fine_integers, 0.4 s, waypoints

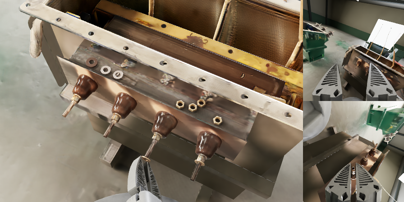R 444 2 762, 84 20 -50, 26 66 71, 16. L 353 263 976, 93 0 -37, 13 -94 32, 119. Camera 246 -39 1433, 47 5 -88, 10 -100 0
44381,157,76219,7664,20369,7011,1576,35304,26251,97559,24166,4350,16314,11929

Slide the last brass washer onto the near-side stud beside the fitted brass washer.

45079,-72,76214,7696,20357,7025,1165,35304,26252,97559,24166,4350,16314,11923
